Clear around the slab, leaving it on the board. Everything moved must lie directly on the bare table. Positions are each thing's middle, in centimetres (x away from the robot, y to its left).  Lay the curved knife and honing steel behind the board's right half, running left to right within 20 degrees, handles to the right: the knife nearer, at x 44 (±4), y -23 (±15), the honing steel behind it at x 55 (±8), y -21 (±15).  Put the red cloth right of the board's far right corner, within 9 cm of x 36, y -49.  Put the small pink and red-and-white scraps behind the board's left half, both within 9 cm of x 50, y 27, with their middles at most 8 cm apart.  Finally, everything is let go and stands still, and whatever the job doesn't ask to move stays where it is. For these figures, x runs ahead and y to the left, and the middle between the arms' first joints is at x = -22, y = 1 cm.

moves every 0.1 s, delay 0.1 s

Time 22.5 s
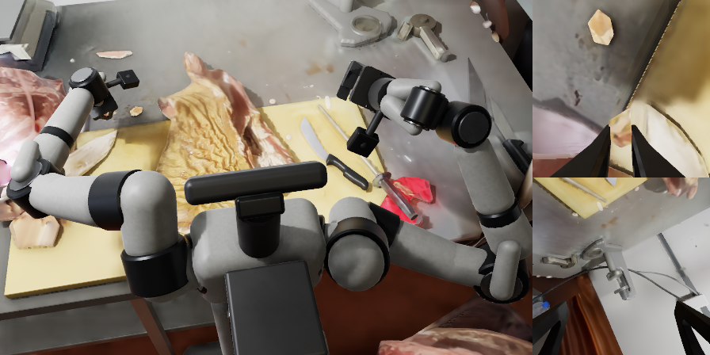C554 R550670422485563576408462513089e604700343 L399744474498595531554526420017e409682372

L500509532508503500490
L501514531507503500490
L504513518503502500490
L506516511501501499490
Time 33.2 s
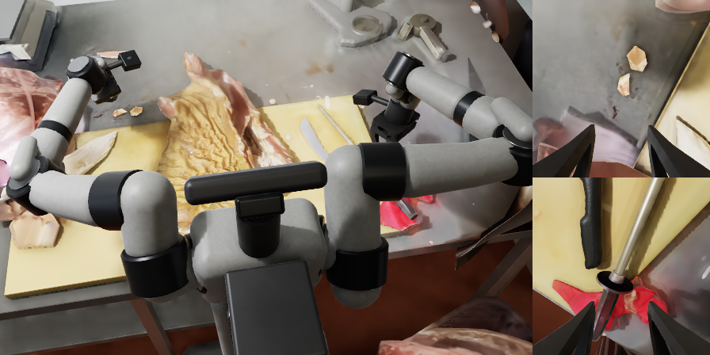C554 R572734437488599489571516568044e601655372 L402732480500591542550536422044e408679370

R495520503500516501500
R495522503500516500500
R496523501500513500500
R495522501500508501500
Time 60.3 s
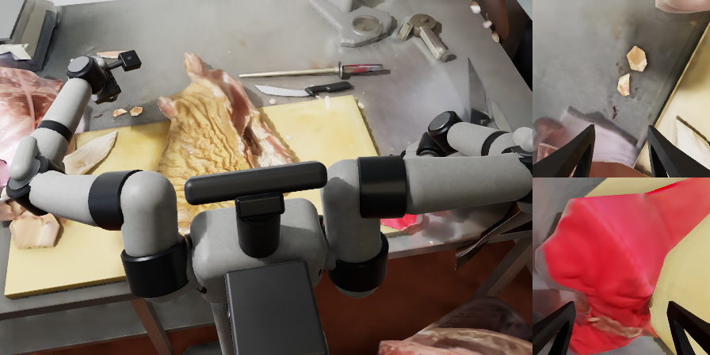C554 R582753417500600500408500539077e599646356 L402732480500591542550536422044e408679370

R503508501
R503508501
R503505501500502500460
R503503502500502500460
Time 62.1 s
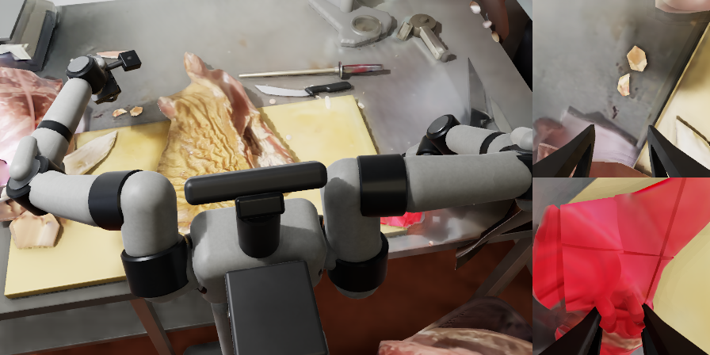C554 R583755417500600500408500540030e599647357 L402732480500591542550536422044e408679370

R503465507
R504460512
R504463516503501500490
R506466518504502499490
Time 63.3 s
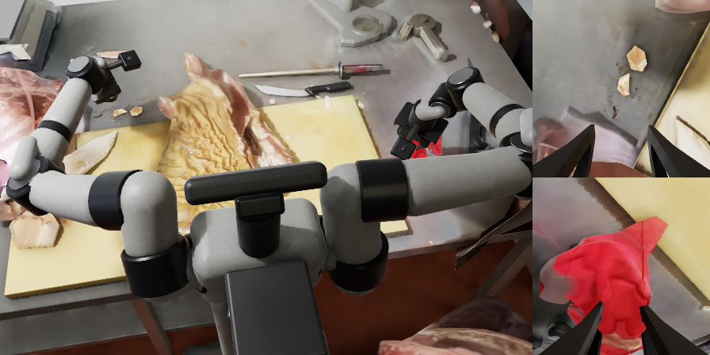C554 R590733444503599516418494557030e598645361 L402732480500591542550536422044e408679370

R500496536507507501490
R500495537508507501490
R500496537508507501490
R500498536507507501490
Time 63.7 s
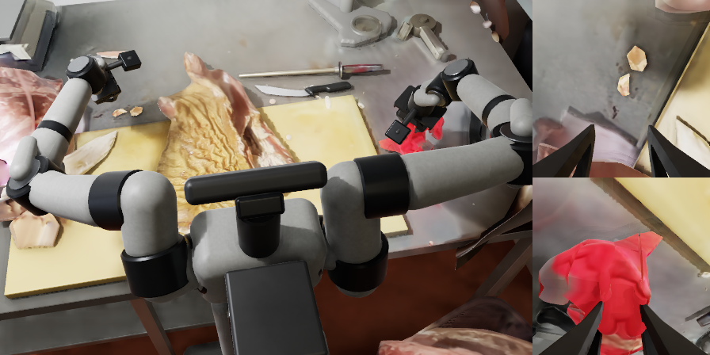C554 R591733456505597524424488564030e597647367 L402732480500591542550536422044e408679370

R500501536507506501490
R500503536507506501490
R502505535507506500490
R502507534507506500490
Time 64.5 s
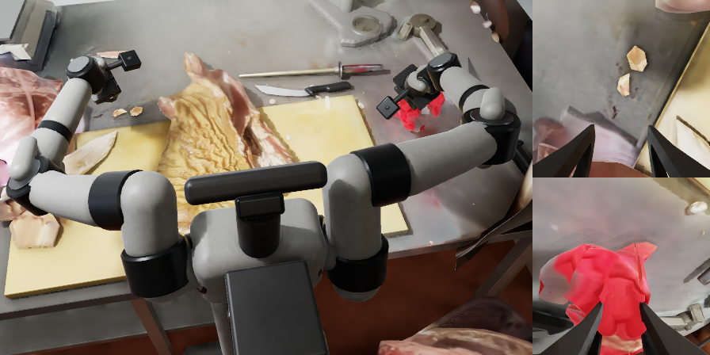C554 R597740484512591539440475576029e592658384 L402732480500591542550536422044e408679370

R502515531506505501490
R502515530505505501490e491526520
R499508519503502500475e496517511
R500510514502502500475
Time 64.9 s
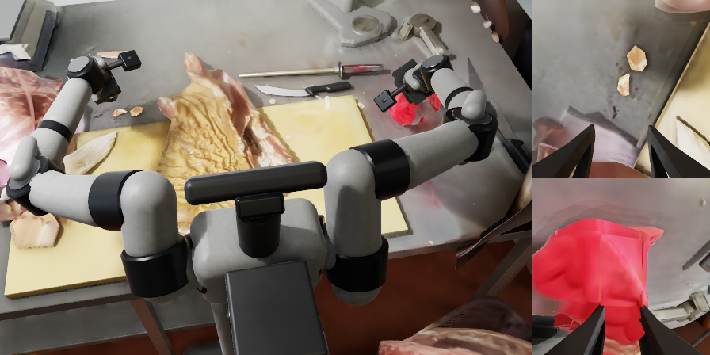C554 R598745496513588546445468577025e588666392 L402732480500591542550536422044e408679370

R503510517503503500475
R504509518504504500490
R497504513503501501490
R495502512502500501490
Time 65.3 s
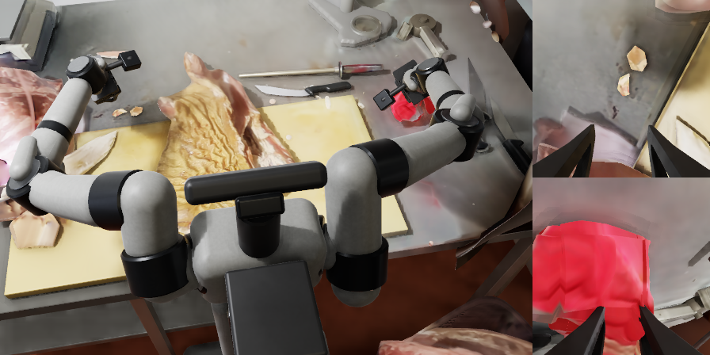C554 R600749500517587547449467579025e585672396 L402732480500591542550536422044e408679370

R499502512502501500490
R498503510
R496503509502500501490
R497502509
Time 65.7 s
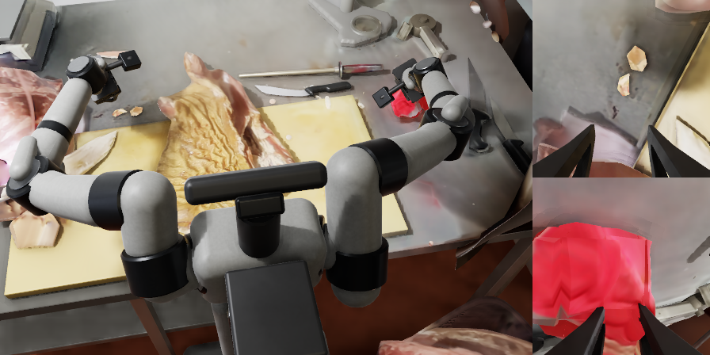C554 R602750504519586548451466580025e583674399 L402732480500591542550536422044e408679370

R497501506
R497501505501500501490
R497501507502500501490
R497501507
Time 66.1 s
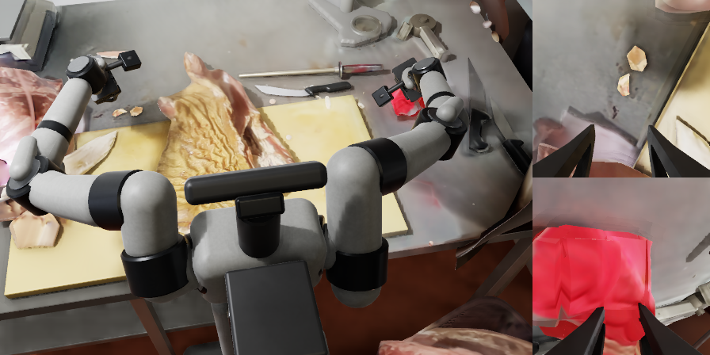C554 R602751506519585549452464580025e581676400 L402732480500591542550536422044e408679370

R496500503501499500540
R496499502501499500540
R497499501500499500535
R497500500499500501515
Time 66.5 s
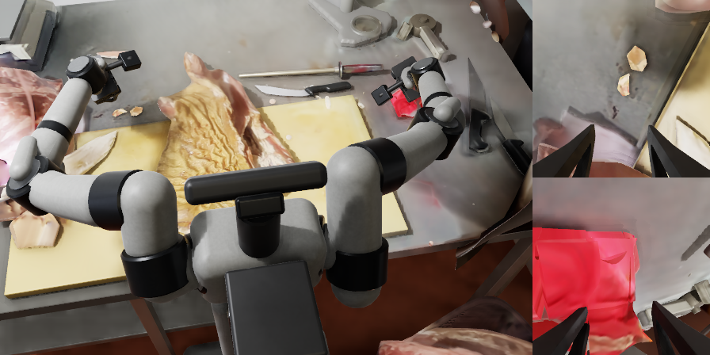C554 R602751508518584551452462579062e580677401 L402732480500591542550536422044e408679370

R498501499
hold
hold
hold
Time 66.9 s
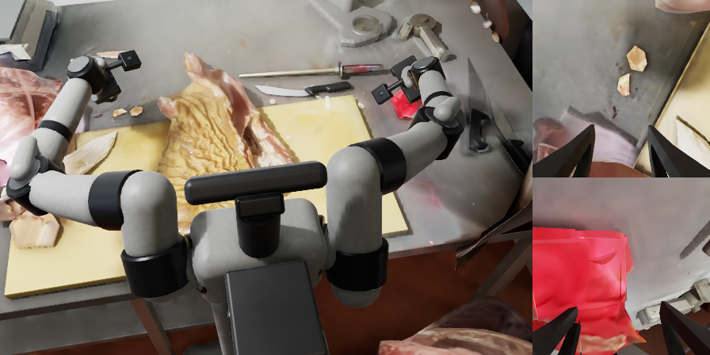C554 R602751508519584551452463579064e580677401 L402732480500591542550536422044e408679370

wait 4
R499495500500499500508
R499490499500499500508
R499483498500500500505
R501475498
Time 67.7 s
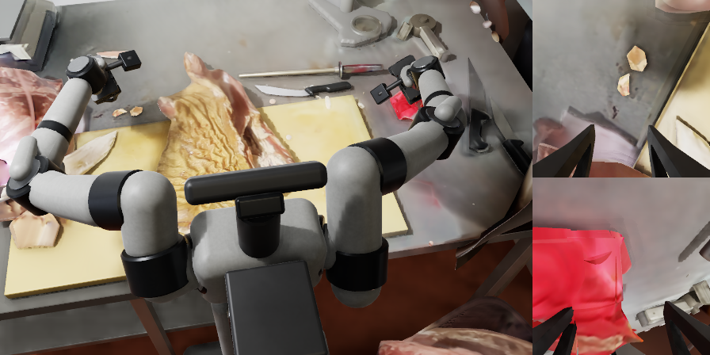C554 R600750506517586549452464580071e581675400 L402732480500591542550536422044e408679370

R502466497
R504458498503500499500
R504456495503500499500
R503459490503501499500
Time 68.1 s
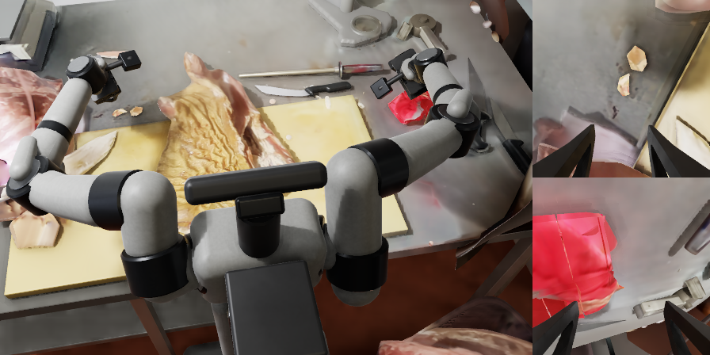C554 R599741504516586549451464580071e585669396 L402732480500591542550536422044e408679370

R502464487
R502465487
R504475494
R504485500
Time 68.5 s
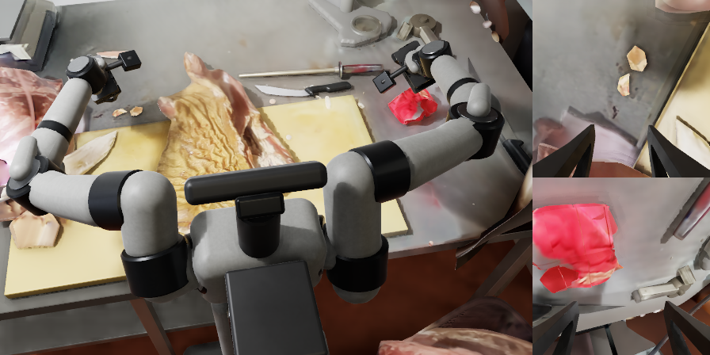C554 R598729498517585550451463579071e590661389 L402732480500591542550536422044e408679370

R503492502
R501495502
R501494502
R502494501
R501496501
R500497501
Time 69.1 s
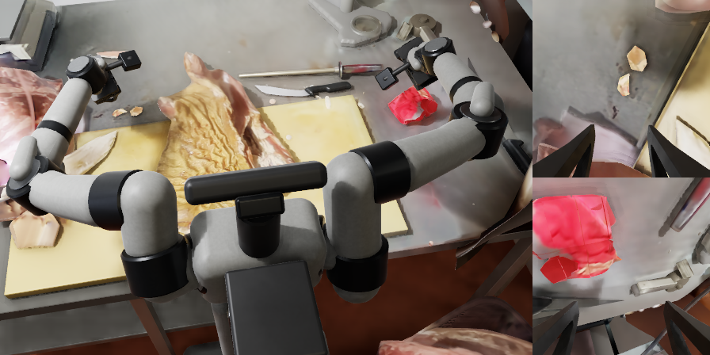C554 R599729498518585550451463579071e590659388 L402732480500591542550536422044e408679370

R500497501
R500497501
R500499500
hold
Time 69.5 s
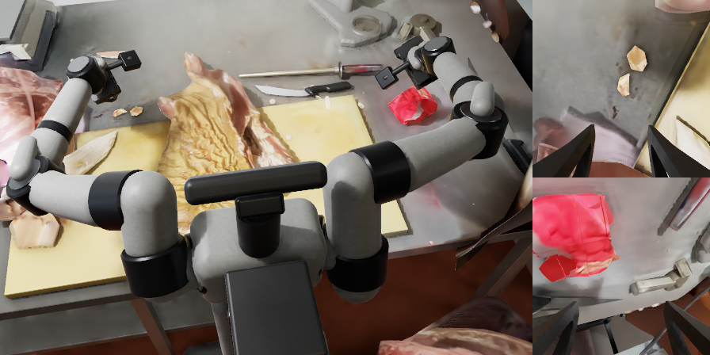C554 R599728498518584551452463579071e590659388 L402732480500591542550536422044e408679370

hold
hold
hold
hold
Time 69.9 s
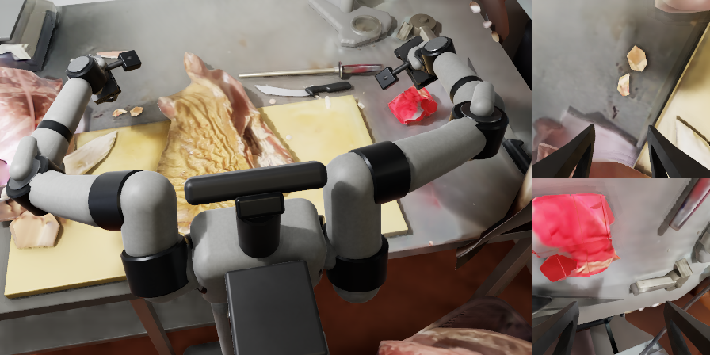C554 R599728498518584550452463579071e590659388 L402732480500591542550536422044e408679370

hold
hold
hold
hold
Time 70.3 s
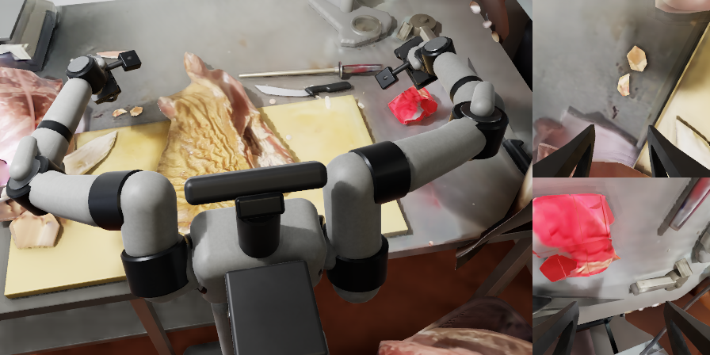C554 R599728498518584550452463579071e590659388 L402732480500591542550536422044e408679370

hold
hold
hold
hold
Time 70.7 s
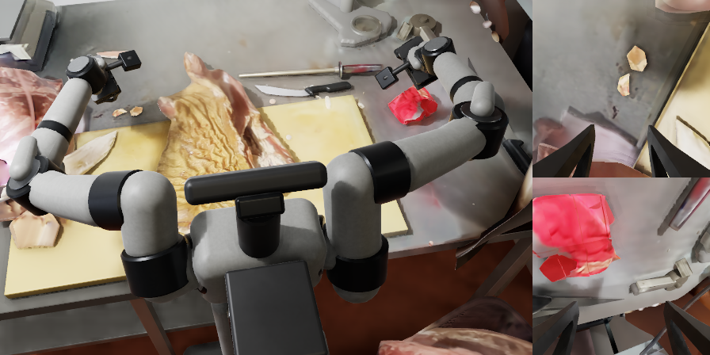C554 R599728498518584550452463579071e590659388 L402732480500591542550536422044e408679370

done
